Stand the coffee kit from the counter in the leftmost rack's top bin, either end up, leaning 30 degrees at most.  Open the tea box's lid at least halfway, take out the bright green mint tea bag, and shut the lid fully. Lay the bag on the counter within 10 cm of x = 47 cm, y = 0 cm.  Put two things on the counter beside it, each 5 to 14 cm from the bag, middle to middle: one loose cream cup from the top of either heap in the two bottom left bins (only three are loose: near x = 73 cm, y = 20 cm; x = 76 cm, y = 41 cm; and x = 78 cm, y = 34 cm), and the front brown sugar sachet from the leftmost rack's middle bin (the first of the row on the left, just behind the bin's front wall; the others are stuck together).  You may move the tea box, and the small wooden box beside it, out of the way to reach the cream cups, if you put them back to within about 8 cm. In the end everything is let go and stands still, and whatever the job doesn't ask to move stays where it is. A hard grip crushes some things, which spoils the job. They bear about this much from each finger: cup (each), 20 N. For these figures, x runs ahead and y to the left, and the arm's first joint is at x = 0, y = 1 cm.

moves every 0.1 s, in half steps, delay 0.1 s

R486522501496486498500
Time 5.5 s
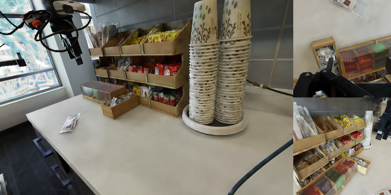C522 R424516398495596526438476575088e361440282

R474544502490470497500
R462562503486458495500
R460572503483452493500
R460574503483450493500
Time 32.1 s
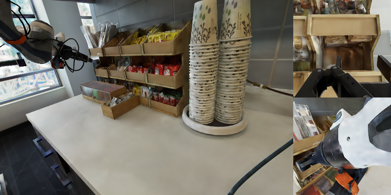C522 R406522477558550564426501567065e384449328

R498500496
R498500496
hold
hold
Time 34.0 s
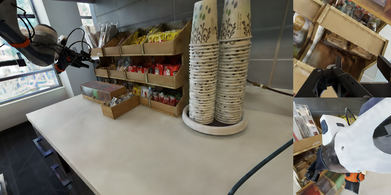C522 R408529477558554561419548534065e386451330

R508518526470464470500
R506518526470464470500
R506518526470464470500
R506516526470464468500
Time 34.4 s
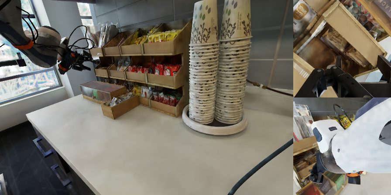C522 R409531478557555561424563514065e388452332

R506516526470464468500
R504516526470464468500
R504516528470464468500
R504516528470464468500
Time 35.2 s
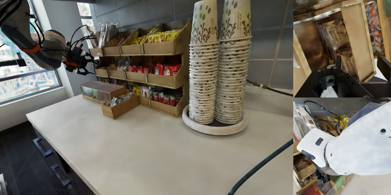C522 R412537481556558559448580471065e390455336

R512526531478474477500
R512524533487482485500
R510522531493486490500
R508518532495488492500
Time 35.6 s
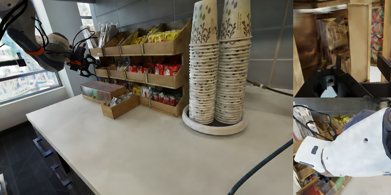C522 R413541483556559558457581460065e392457338

R506512528498490494500
R504512526500492496500
R502512524502492496500
R501514522502492496500
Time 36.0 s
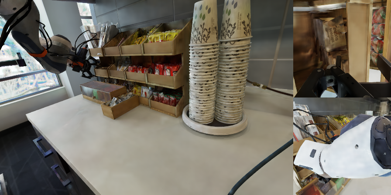C522 R415543484556559558458581458065e393459340

R500512522502492496500
R499506520502494498500
R497502520502494498500
R497498518502494498500
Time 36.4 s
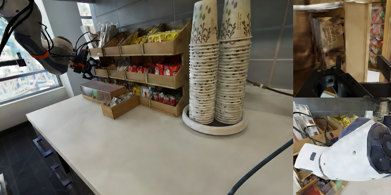C522 R415545484556559558459580457065e393460341

R497498516502494498500
R499498516502494498500
R499500514502494498500
R499502510
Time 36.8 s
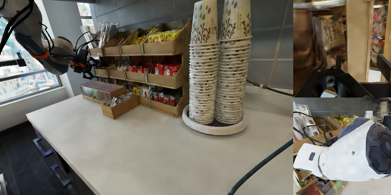C522 R415544486556559559460581457065e393460341

R500502506
hold
hold
hold
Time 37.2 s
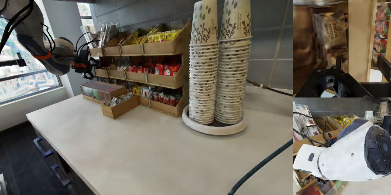C522 R415545487555558560461581457065e393461342

hold
R498502498
R498506498
R498510496
R498514496
R500516496
R498518494
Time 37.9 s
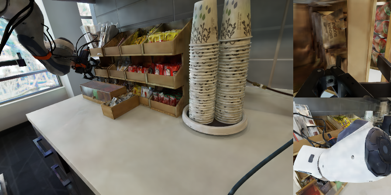C522 R415546487555558560462582456065e393461342

R498516494
R496516494
R496514494
R496514494
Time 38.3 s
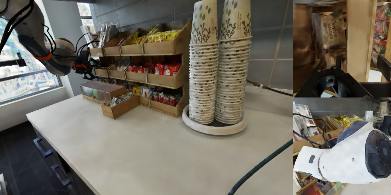C522 R415546487555557561462582457065e393461342

R496514494
R496514494
R496514494
R496514494
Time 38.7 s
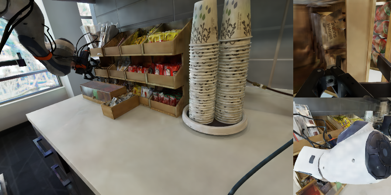C522 R415546487555557561461582458065e393461343

R496514494
R496512494
R496512494
R496512494
R496512494
R501512490
R505512486
R511512481
R514510477
R520510473
R524508468
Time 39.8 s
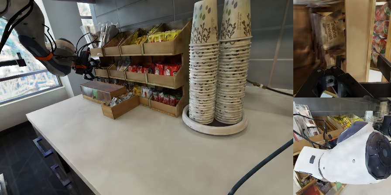C522 R415546487555557561462582458065e393461342

R530508464
R533506460
R539508457
R543510453
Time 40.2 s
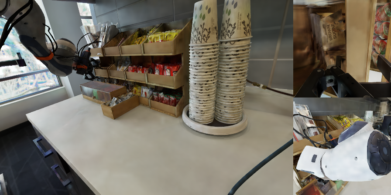C522 R416546486554557562462582457065e393461342

R539510455
R537512455496504500500
R535514456494504502500
R533514456492504503500
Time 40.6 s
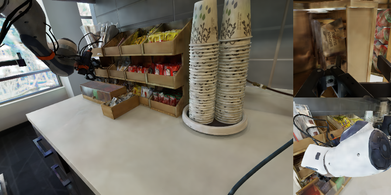C522 R419546485554557562461582458065e394460341

R533516454492504503500
R531516454490504503500
R523514458490502505500
R514512463492502505500
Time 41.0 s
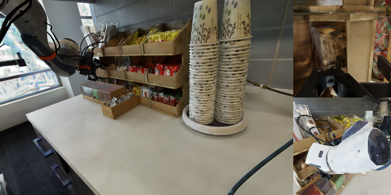C522 R422548483554558560460581458065e395460340

R506508470492500503500
R498504474492498503500
R495500478494498502500
R495498478494498502500
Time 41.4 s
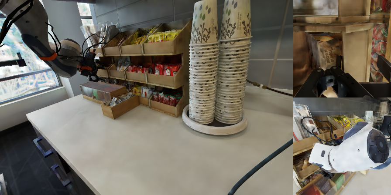C522 R424549481555559559459580457065e395460340

R493496482494498500500
R493494488
R496492494
R498492496
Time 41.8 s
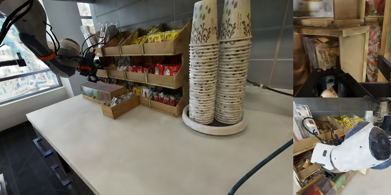C522 R423550479554561558459579455065e395459339

R500492498
R500492498
R500492498
R500492500
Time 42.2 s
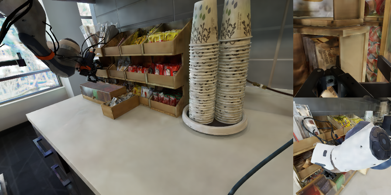C522 R423550479553561558459579455065e395459338

R502492500
R502492502
R502494502
R504494502
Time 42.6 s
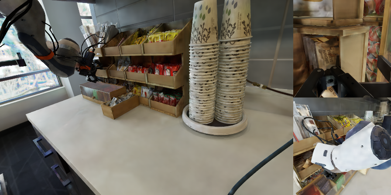C522 R422549479553561558459579454065e395458338

R504494502
R504494504
R506496504
R506496504
R508496503
R508496503
R508486497
R507474489500500500500
R503458488502500498500
R497444486506500496500
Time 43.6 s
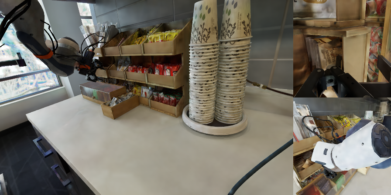C522 R423547478554561558458579455065e394457337

R483442487512506503500
R471444486519514511500
R463452486525522520500
R459460487530526526500
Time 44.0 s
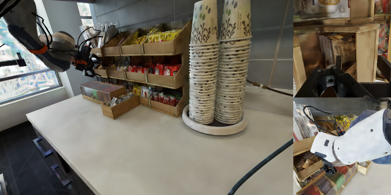C522 R420538477555559560454581463065e391454333

R461464489530530528500
R463464490532530528500
R468470494530532530500
R472474496530532530500
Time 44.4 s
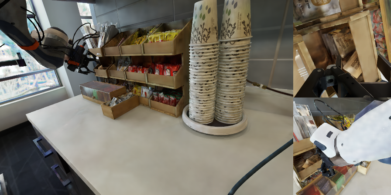C522 R415533476555557561438577483065e388451331

R480478501530532530500
R486482505530532530500
R491486509530532532500
R495488512530532532500
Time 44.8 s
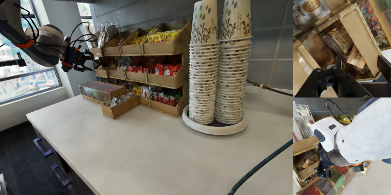C522 R412530476555557561426567503065e386450330

R497486516530532532500
R500484522532532532500
R502484526532532532500
R502486530532532532500
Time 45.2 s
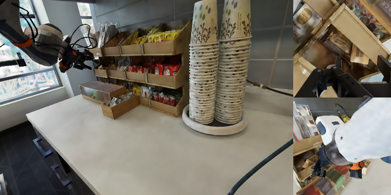C522 R412529477555558560419553524065e386450330

R504490532530532532500
R504492534530530532500
R505496538530530532500
R507498540530530534500
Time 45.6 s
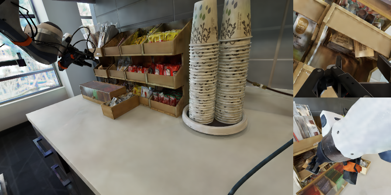C522 R413527478556557560417535543065e386450330

R507500540530530534500
R509500541530530534500
R509500541530532534500
R507500542530532534500
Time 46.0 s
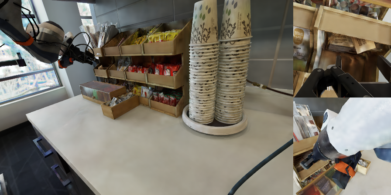C522 R414526480555558560421514559065e387451331

R504502536522522525500
R502504530513514515500
R504504526507506508500
R504504524504504504500
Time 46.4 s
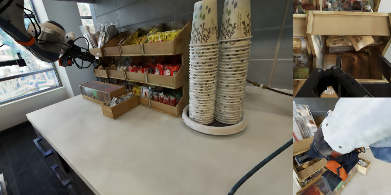C522 R414525482555558560425502567065e388452333

R503504522
R503506522
R501506520
R501504516
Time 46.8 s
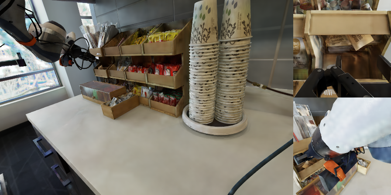C522 R414526484555558560426500567065e388453334

R501502510
R502498504
hold
R502496496
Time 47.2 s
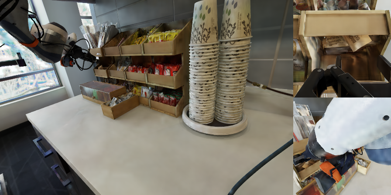C522 R414526485555558560426500568065e388454335

R500498496
R500498496
R500498496
R500498496
R500498496
R500498496
R500498496
R506510502498500502511
R513524507494500504511
R519536513490502507508
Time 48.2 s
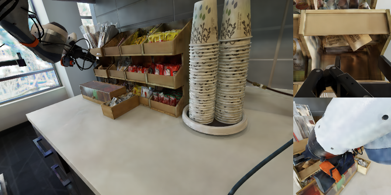C522 R415526485555558560426500568076e389455336

R519544519489502511500
R516538523489500511500
R514534525493500509500
R511530521495500508500
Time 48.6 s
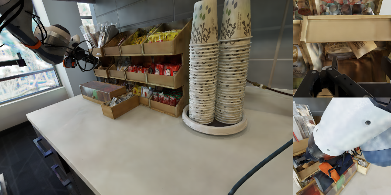C522 R417531486554562557427501569076e390456338

R511530519494500506500
R507524518494498506500
R507524516494498504500
R505524516496498504500
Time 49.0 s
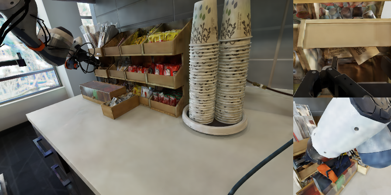C522 R418534487554563556427501569076e391458339

R505526514
R505522514
R503516514
R501510516
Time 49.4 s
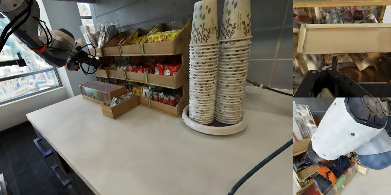C522 R419536487554564555428501569076e392459340

R501506516
R501506516
R501506514
R499506510
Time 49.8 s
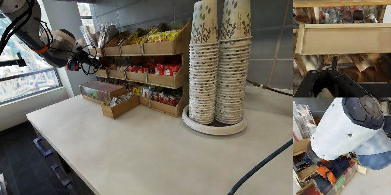C522 R419537488553564556427501569076e392460341

R498504506
R496502502
hold
hold
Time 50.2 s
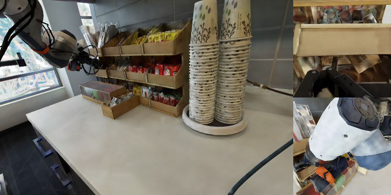C522 R419537489553564556427500568076e393461342

hold
hold
hold
hold
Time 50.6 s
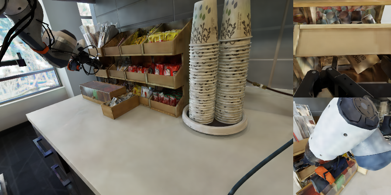C522 R419537489552564556427500568076e393461342

R500498496
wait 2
R500498496500500500460
R500498496500500500460
R502498496500500500460
R504500496498502500460
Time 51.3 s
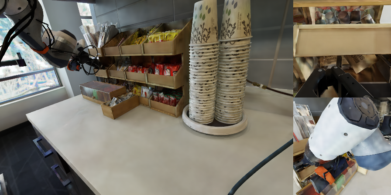C522 R418537490552564557426499568054e393461342

R506502494498502500460
R504504496498502500460
R502506496498502500460
R500506496498502500460
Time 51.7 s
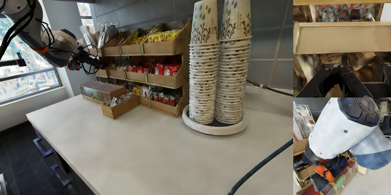C522 R419536490552564556427499568047e393460342

R500506496
R500506496
R500506496
R500506496
R498508496
R498508498
R498508498
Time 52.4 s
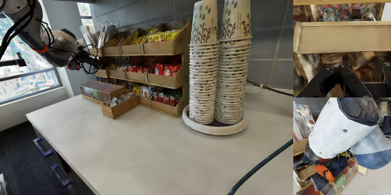C522 R419536489552564556427500569045e393460342

R498508498
R498508498
R498508498
R498508498
R498508498
R498508498
R498508498
R498508498
R498508498
R498508498
R498494500504498496490
R498482500507498491490
R496468498513498487490
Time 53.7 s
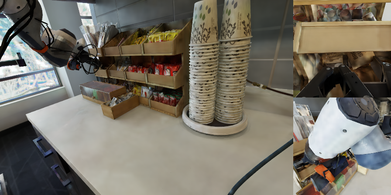C522 R419536489553564556427500569045e392460342

R496454496521500483490
R493438492529500478490
R491424491534500472490
R487416485536500471490
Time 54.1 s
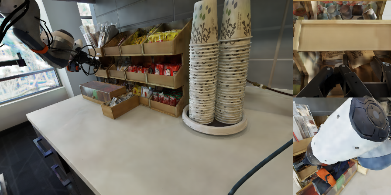C522 R418534489558555560427502568043e390458340

R483416481534500474490
R476426474527498482490
R472438468519498489490
R469446456510498497490
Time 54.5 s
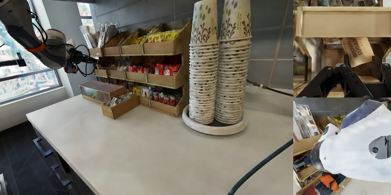C522 R415527486563542565428502569041e386454337

R468450448504498502490
R471456452502498504490
R473460454501496508490
R473466460499494508490
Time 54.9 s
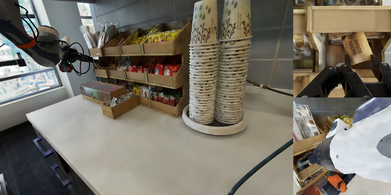C522 R413524479564543563429502570039e383450331

R476470466497494508490
R482470471496494506490
R486472477498492506490
R487472481500492506490
